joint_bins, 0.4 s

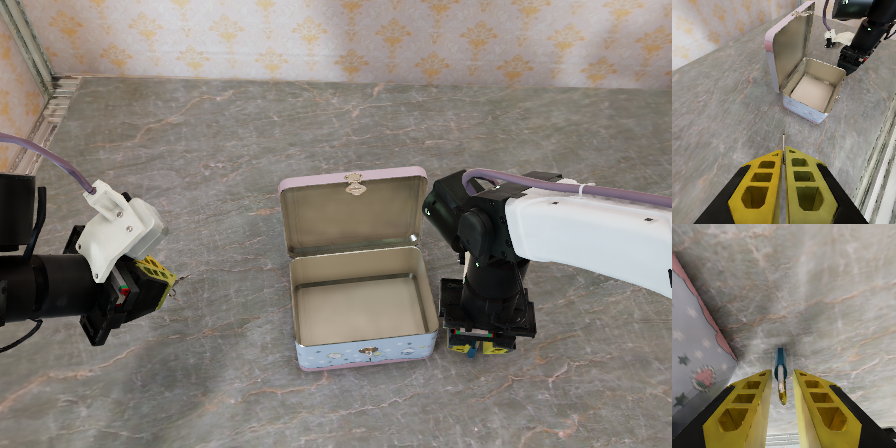R joints 31 102 64 -54 1 34, 251 -152 30, -3 -3 -100, -4 -100 3, 18. L joints -1 49 38 -37 34 32, 232 195 170, 51 -60 -62, -76 -65 0, 0. Camera -98 -19 697, 62 6 -78, 7 -100 -2

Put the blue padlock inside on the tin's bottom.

129 128 129 127 129 130 53 128 128 128 128 128 128 0
